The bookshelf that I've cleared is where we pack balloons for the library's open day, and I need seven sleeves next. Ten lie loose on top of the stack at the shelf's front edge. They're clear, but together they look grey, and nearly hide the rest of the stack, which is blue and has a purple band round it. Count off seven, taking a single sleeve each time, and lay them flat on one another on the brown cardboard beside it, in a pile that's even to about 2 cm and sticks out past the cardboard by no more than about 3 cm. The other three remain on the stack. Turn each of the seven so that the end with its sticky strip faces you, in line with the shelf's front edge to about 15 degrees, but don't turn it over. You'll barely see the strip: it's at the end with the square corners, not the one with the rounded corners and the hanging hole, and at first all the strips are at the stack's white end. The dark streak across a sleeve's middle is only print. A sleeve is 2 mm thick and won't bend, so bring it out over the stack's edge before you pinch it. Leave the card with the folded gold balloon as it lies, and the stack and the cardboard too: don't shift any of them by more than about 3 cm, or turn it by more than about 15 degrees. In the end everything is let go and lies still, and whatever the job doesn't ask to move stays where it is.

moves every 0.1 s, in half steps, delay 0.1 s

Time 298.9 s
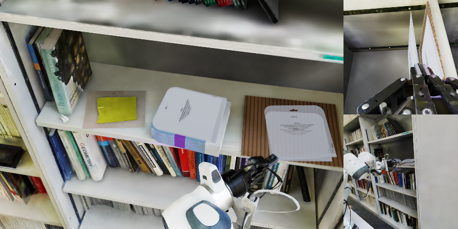C547 R566716411583494555502600507002e556695266

hold
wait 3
R502526501
R502550504496498502498
R500556504492498502498
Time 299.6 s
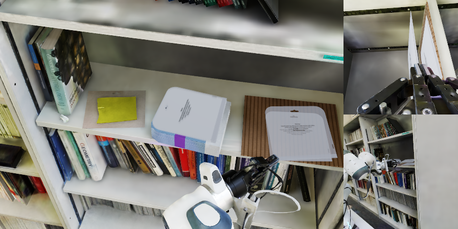C547 R566718411584495554502600507002e556695266

R497552505491498499498e494496510
R493532503494498498517e492494505
R492518502496498500516
R493508500498498499515
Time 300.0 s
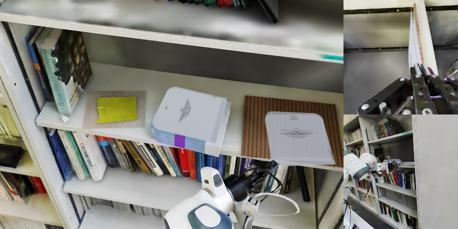C547 R567725411584497554501600503007e557696268

R493504500498498499507
R493502500
R493502500
R493500500
R493500500
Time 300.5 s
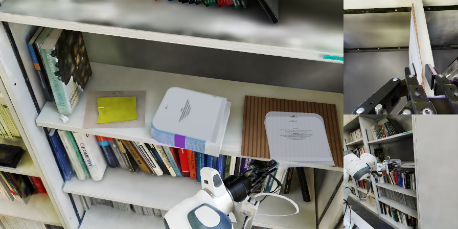C547 R567725411584498554500600503018e557696268

R496498500
hold
hold
R515500472499498502500
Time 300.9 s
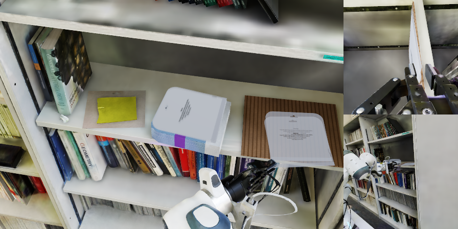C547 R566725412584498555501600502018e556695267

R528500452496500502500
R532500442
R524496451496500502492
R510492469499498502492
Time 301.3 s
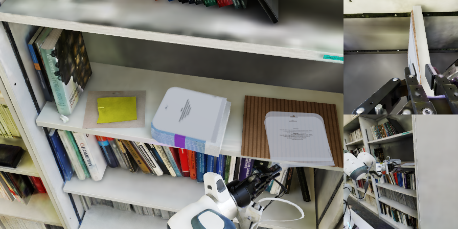C547 R569726407584499555501600501017e556694263

R499490490499498502483
R494490506499498502490e500500500
R496492521499498502492e498500515
R500490531
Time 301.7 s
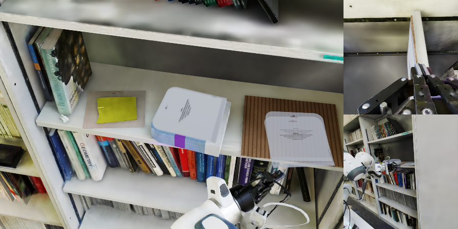C547 R570726405583500555500600500000e556694260

R504488535
R505490537
R506492532
R505494529
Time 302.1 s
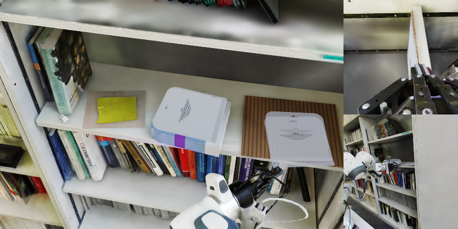C547 R570726408583500556500600500000e555693262

R508494529
R508494529
R507494530
R506494528
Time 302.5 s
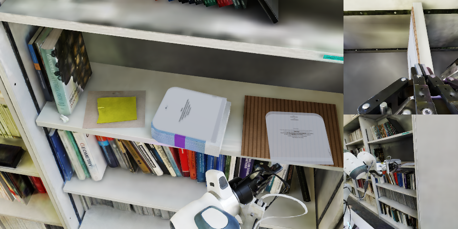C547 R570725410583500556500600500000e555693264

R505494522
R505494515e496498514
R506496513e495498511
R505496510
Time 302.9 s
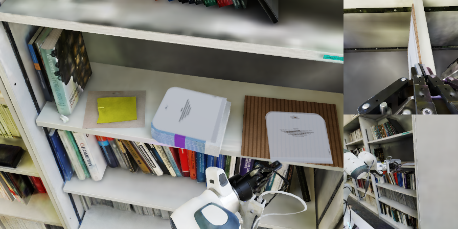C547 R570725412583500556500600501000e555693266

R504496509
R501498506
hold
hold
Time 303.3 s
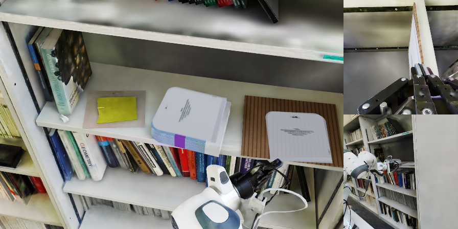C547 R571725413583500556500600501000e554693267

hold
hold
R499500483498500499514
R499500468498500499506
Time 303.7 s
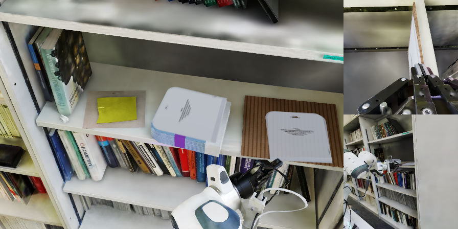C547 R571725413583500555500600501001e554693266

R487498442
R476492418
R459486419487494491500
R447480431474490481500
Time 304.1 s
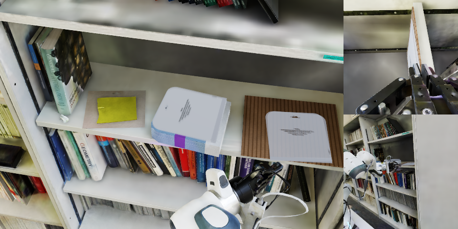C547 R569725409583501556499600499006e554692263

R429472452464484475540
R414466467459482471540
R431472478469486478540
R429470485472488477540
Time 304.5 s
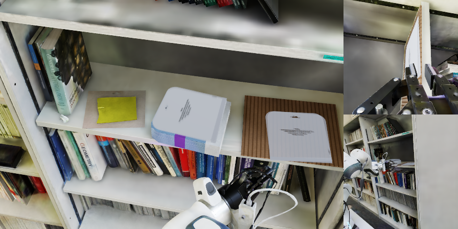C547 R560721403579503562510598483020e552689255

R426470493472488477540
R425468495472488477540
R419464501473486476540
R417462504474486474533
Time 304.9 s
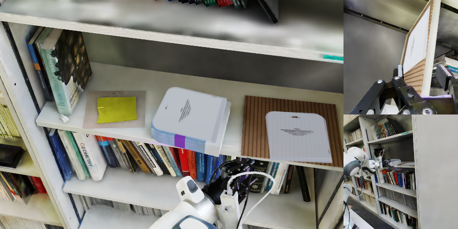C547 R548718404575505566521593470054e549687255

R416462508474486474525
R415462515474486474516
R413458521474488474508
R415456526474488474500
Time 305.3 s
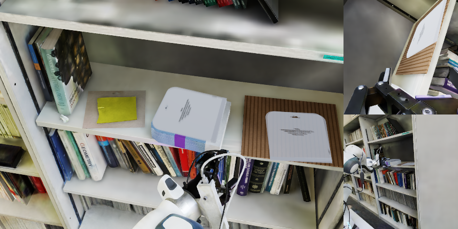C547 R535714406570505572535585460083e545684257

R416454532474488474500
R416454535475486472500
R426456534477486473500
R429458538475486472500
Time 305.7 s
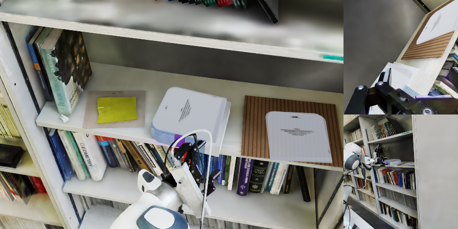C547 R522710411565507576548573452083e540680261

R428460542474486469500
R440464538477488473500
R442468546476486471500
R444472554474484467500
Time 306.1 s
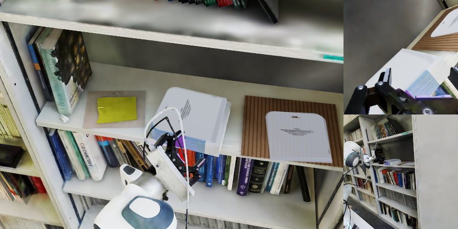C547 R510705416559509580562560448083e534678265

R464478546479488473500
R469480549479488470500
R470484554477484466500
R476488563473482461500
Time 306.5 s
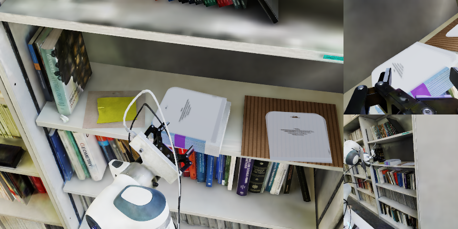C547 R502703423553510584574543448083e529676269

R483490567470480457500e456490529
R496494566472480458500
R506498558475482461500
R509498546481486467500
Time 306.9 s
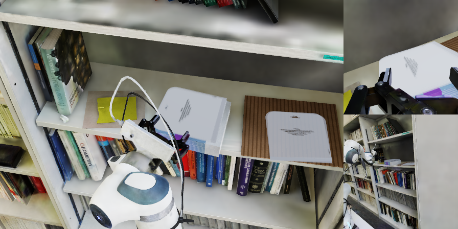C547 R499703433546512588586520453083e523675273

R512502536483486470500
R512504529486488474500
R515506524487488475500
R517508522488490478500
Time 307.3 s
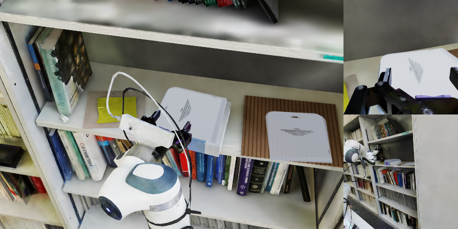C547 R499703438541513590591504458083e521675276

R515508517490492482500
R511512512494494487500
R508516510498496492500
R507516507
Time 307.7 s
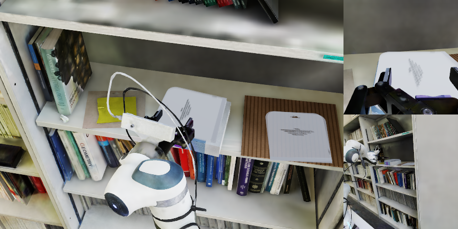C547 R501704440539515591592495461083e521675277

R507514504
R508510503
R508506503
R508506503
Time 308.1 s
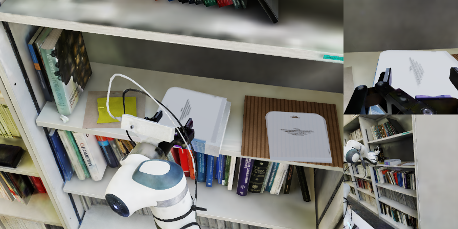C547 R501705441539514591592494462083e521675278

R508506503
R506508502
R504508500
R500506500
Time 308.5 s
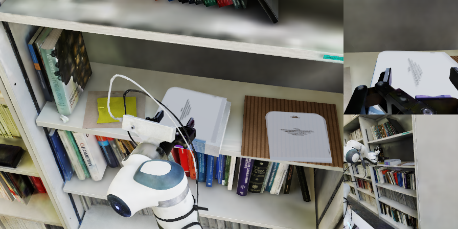C547 R502705441539513591592492462083e521675278

R498506499
R498506499
R498506499
R498506499
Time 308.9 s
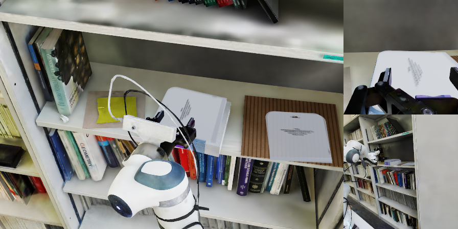C547 R502705441539513591592492462083e521675278

hold
hold
hold
hold
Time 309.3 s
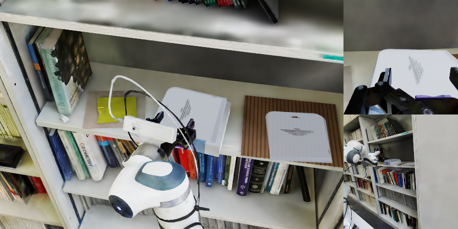C547 R501706441538514591592493462083e522676278

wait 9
R506502502
R508508503
R507512504
R505516503
R505520503
R503520502
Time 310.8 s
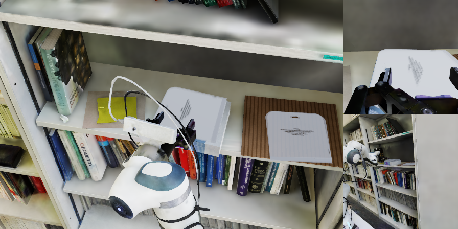C547 R502706441538513591592493462083e522676278

R502522504
R502524504
R504520505
R504516505
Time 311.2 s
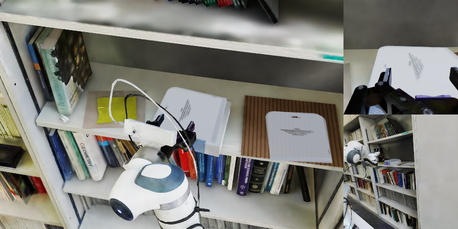C547 R502709441538513591592493462083e522676279

R504510505
R505510503
R505510503
R505510503
R503510502
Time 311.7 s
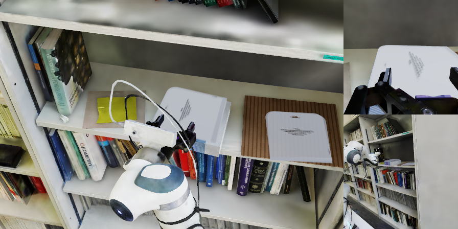C547 R502709441538513591592493462083e522676279

R503508502
R503508502
R503508502
R502498501
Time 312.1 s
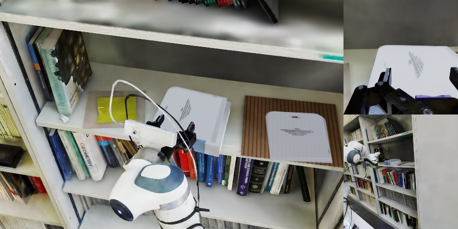C547 R502709442539513591592493462083e522676279

R502488501
R502480501
R502472501
R500470500
R500470500
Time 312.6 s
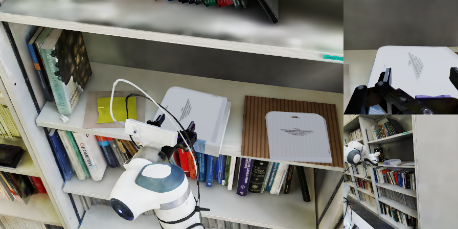C547 R502708442539513591592494462083e522676279

R475468506492498490500
R448468512488496481500
R435472516490496482500
R434480517492498486500
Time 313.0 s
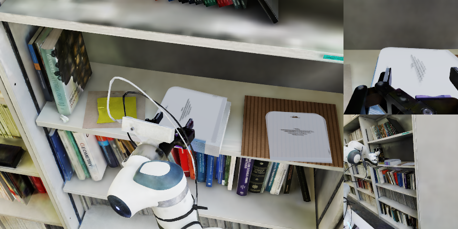C547 R499707443538514591592490463083e521676280

R455488514495500492500
R473492509496502495500
R491500506
R501506503
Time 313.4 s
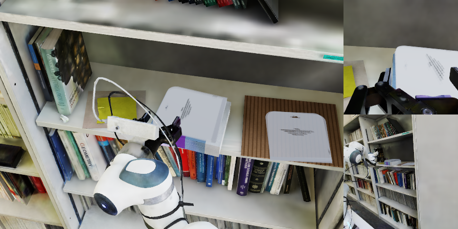C547 R492708445538514592592486464083e519677284

R503504502
R503502499
R501500498
R500498496
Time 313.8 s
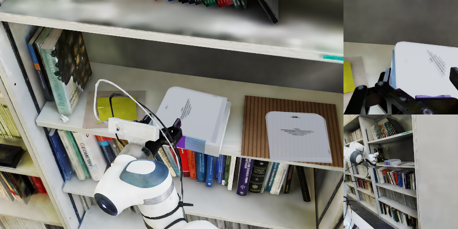C547 R493711445538515591592485464083e519677285

R506494494
R512492493
R517492492
R524492489
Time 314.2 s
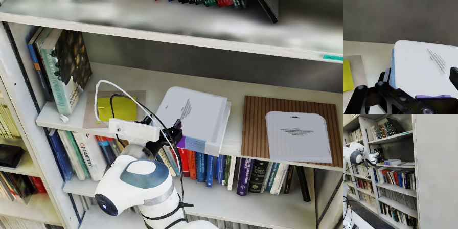C547 R493711445539515591592485464083e519677285

R523492486
R520492484
R514492485
R509492487
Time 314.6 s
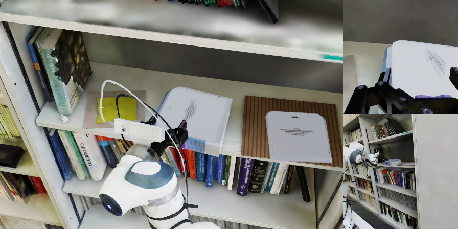C547 R497712445540515590591484462083e520677284

R503492488
R500492488
R492492490
R488492492
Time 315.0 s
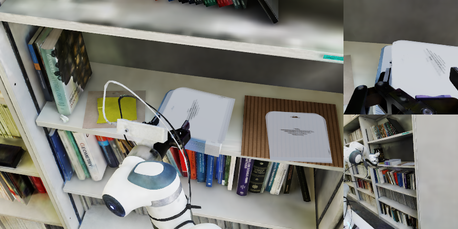C547 R499712444540515590591484462083e520677283

R487488494504496505500
R485484493505496510500
R489484491508498514500
R492484490508498517500
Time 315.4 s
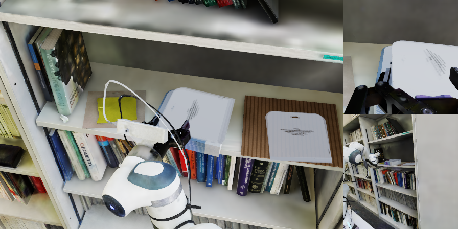C547 R498711444540514590591486462083e520677283

R495486490506498513500
R496488491505498508500
R495488492
R495490492
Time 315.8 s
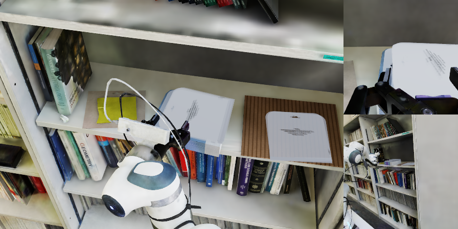C547 R498711444540514591592492461083e521677282

R495490492
R494490494
R495492497
R498494499
